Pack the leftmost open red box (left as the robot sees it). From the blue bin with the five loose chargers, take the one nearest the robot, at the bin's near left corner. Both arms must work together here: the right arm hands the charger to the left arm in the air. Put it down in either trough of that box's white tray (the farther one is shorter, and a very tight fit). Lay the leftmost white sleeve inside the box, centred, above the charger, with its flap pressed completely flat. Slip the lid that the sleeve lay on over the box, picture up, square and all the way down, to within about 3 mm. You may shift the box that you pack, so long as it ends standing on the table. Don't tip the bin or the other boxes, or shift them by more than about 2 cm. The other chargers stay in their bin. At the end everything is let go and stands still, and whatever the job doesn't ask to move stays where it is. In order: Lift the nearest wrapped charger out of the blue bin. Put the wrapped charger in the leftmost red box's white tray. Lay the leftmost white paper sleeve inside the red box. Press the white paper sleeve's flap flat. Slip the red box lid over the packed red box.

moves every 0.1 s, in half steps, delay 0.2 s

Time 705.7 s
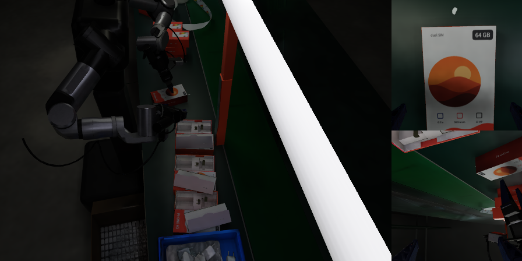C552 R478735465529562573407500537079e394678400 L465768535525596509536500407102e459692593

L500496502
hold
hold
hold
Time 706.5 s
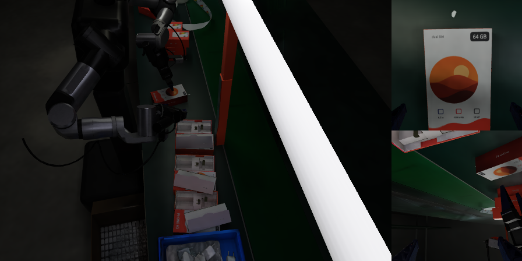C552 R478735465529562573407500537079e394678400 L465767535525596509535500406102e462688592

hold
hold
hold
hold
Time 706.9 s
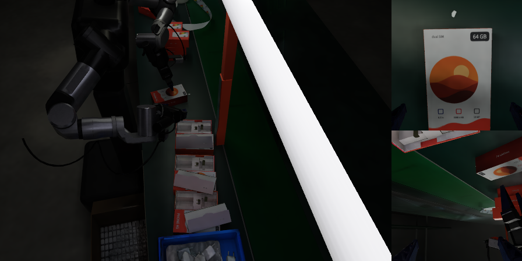C552 R478735465529562573407500537079e394678400 L465767535525596509535500406102e462688592

hold
hold
hold
hold
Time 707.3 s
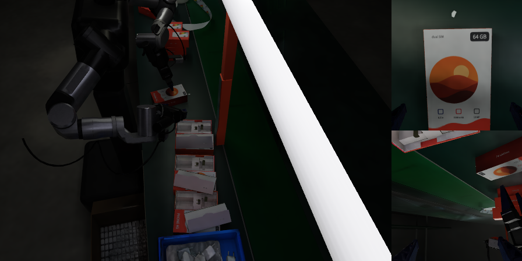C552 R478735465529562573407500537079e394678400 L465767535525596509535500406102e462688592

done
